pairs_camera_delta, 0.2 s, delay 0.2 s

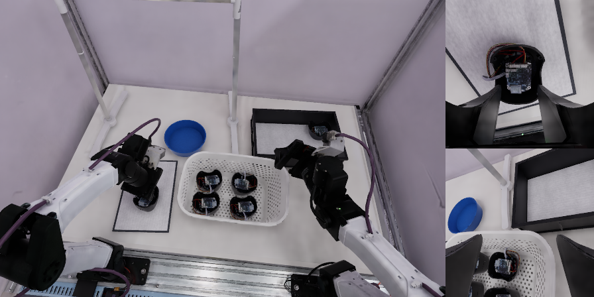R 204 16 799, -12 -66 74, 89 25 37, 86. L -248 141 863, 8 30 95, 93 32 -18, 45. Camera 874, 3 -56 -83

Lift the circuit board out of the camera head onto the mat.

R: position x=+0 y=+0 z=+0 | L: position x=-1 y=+19 z=+27 rotation rx=+0.0 ry=-0.3 rz=-0.9 grip=-1
